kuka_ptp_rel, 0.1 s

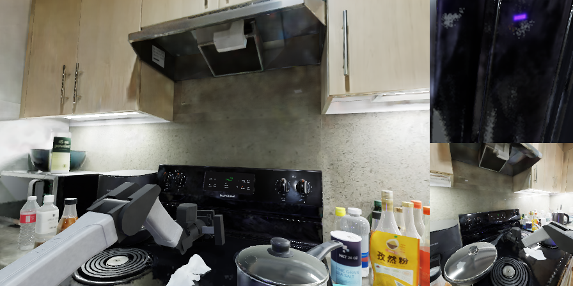R joints -10 160 118 42 2 83, 731 -88 74, 98 -20 0, -3 -12 -99, 59. Camera -135 -333 317, 97 22 8, 22 -98 3

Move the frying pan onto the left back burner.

PTP_REL {A1 -0.05, A2 0.10, A3 0.15, A4 -0.12, A5 -0.24, A6 -0.03}
GRIP(59.3)
